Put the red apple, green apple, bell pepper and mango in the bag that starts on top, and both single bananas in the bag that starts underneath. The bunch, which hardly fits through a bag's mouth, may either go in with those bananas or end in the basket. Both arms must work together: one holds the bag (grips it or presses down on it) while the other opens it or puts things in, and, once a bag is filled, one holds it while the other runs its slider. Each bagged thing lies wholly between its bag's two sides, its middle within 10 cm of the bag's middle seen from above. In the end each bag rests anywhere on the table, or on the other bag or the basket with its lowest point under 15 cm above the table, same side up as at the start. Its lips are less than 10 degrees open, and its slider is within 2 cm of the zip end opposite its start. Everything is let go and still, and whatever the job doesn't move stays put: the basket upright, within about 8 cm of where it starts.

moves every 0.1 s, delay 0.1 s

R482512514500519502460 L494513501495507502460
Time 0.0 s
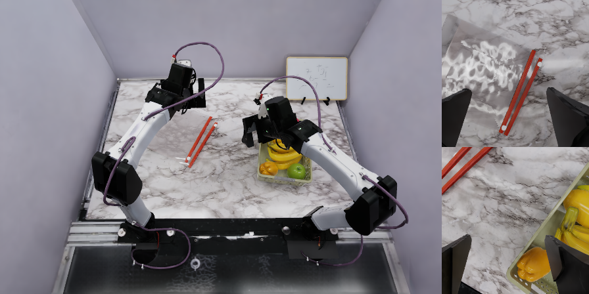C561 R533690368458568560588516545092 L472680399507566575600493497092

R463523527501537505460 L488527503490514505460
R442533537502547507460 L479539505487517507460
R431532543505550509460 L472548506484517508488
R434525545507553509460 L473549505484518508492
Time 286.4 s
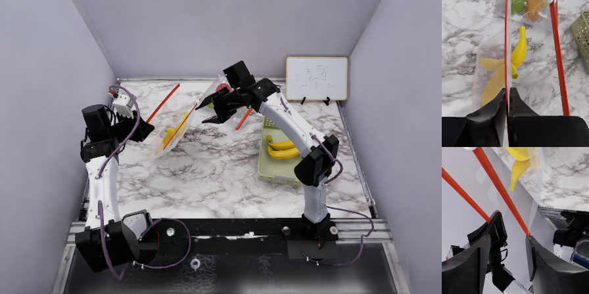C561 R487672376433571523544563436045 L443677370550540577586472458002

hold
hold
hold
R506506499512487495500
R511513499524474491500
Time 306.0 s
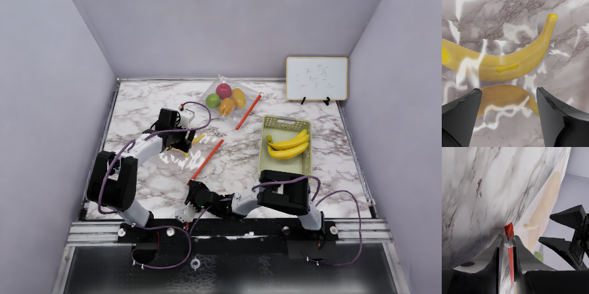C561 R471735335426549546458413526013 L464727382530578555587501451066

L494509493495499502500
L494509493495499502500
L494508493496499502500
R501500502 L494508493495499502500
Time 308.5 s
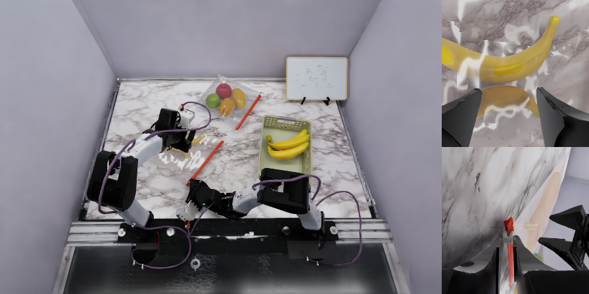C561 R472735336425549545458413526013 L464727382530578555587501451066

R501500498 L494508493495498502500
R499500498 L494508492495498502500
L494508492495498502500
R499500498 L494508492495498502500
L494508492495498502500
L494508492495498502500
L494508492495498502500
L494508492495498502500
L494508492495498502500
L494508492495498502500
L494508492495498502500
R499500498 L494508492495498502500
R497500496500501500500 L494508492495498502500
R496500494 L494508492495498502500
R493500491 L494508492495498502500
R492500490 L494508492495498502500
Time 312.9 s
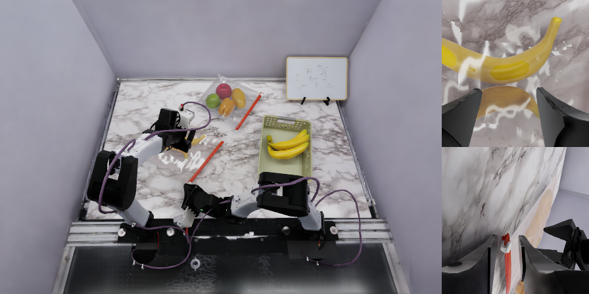C561 R467734330421548539459412524028 L464727382530578555587501451066

R519499507501507497500 L493496487493499503500
R526495497500505497500 L492485481490499504500
R528483491498504494500 L487466474491500504500
R524468489496503493500 L483448468493501502500
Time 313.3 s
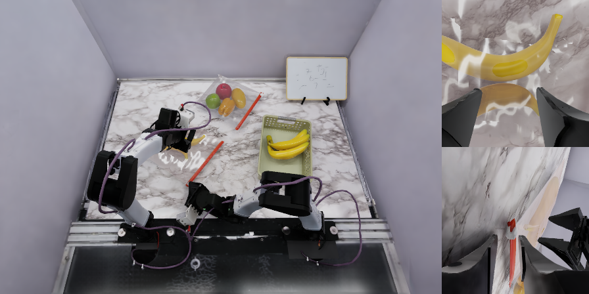C561 R475734332426551545456414525028 L462727379527583549587501451066

R509445490498501498500 L481437466
R501434489500499502500 L483428473504502498500
R496454491 L488426482510501496500
R495476492 L490430487512501495500
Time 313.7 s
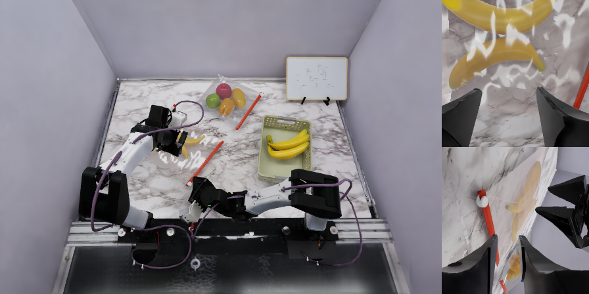C561 R476714331425547546461412526028 L454715368523587545589501454066

R497498493499498497500 L496446494510501495500
R499508493499498495500 L502458500509502495500
R497505493499498497500 L507468504508503495500
R496503493 L508473506508503495500
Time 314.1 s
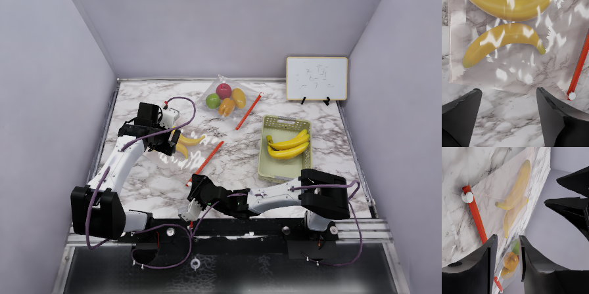C561 R477713331426549546459413526028 L451708365522586546589501455066

R495501494 L508472508510503495500
R495500495 L508471510510503495500
R496499498 L507473510510502496500
R498501499 L505478508508502497500
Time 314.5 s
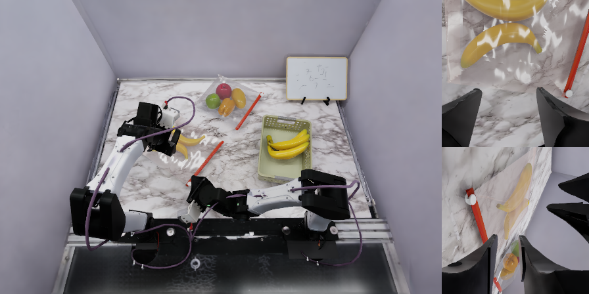C561 R476713329425549545458413526028 L452704366526584549588500453066

R499503500 L503489505505501498500
R500504500 L502498503
R500503500 L500501503
L500501503
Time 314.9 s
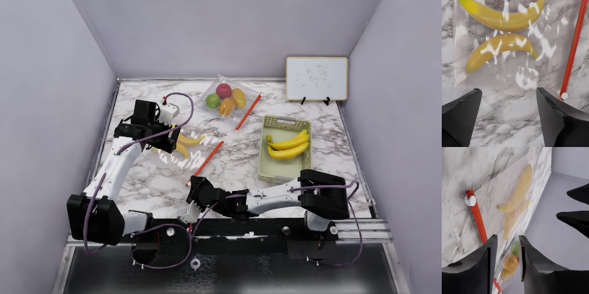C561 R476713329426550545457413526028 L453701366528581551588500452066

L500502502
L500502502
L499503501
L499503500
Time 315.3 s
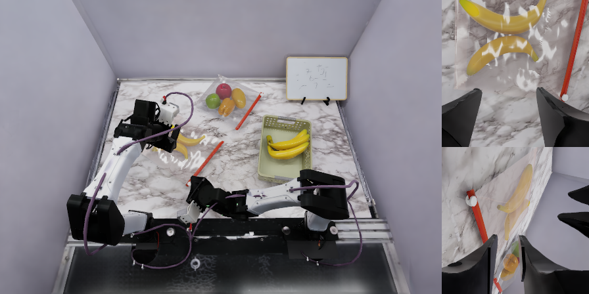C561 R476713329426550545458413526028 L453700367528580553588501452066

L499503499
L499503499
L499503499
R507495508500498499500 L499503499
R514490516499497498500 L499503499
R521483524499497498500 L499503499
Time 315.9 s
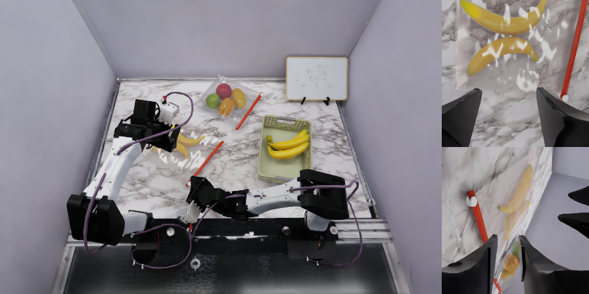C561 R476713331425551542457414527028 L453700367528580553588501452066

R528475532500498498500 L499503499
R530470535502499500500 L499503498
R530471534502500500500 L499502498
R523485522 L500502498
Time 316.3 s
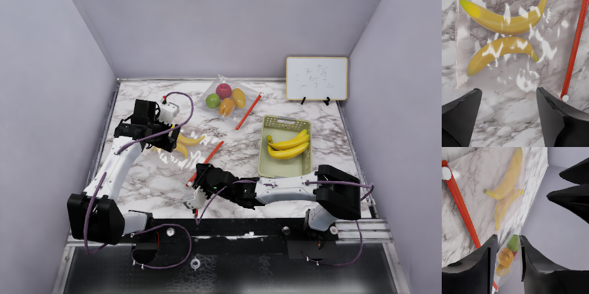C561 R484702343425547545461412527028 L453701367528581552588500452066

R515495510501498497500 L500502499
R508502500501497496500
R506504498501497497500
R506502498501498497500
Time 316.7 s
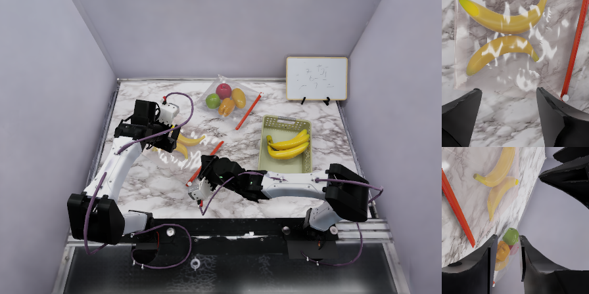C561 R485702345425548545460413527028 L453701367528581552588500452066

R505501498
R506501499
R505500499
R503500500
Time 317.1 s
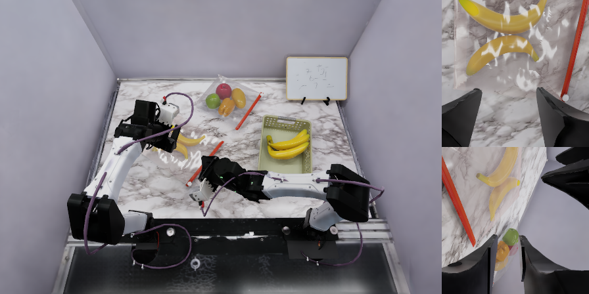C561 R486702344425550544458413526028 L453701367528581552588500452066

hold
hold
hold
R500507506502501503495 L495507511496504500460
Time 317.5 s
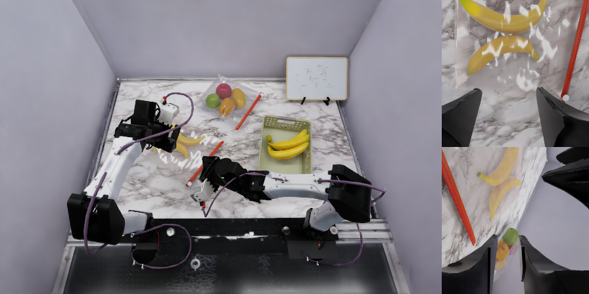C561 R487702344425550544457413525028 L453701367528581552588501453066

R500514510503502506495 L489515522492508499460
R499519514504502508500 L485520531489512498460
R497526515504503508500 L483517534489513496472
R497530515503503507500 L485512532489513495476
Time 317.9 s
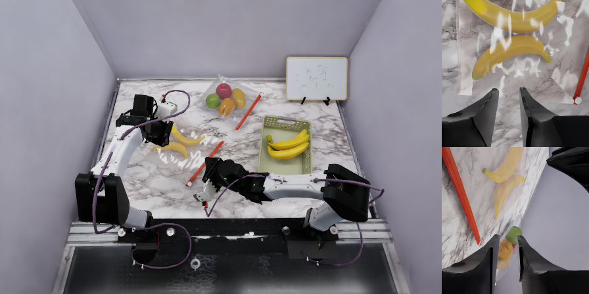C561 R489711347426548547460412525024 L446711377529587539586495449005

R499532514503503506500 L486511530489512494490
R498519511502502506500 L493505518491510495500
R498520510501502504500 L493508514490509495500
R498523509500502503500 L492508513488509494500
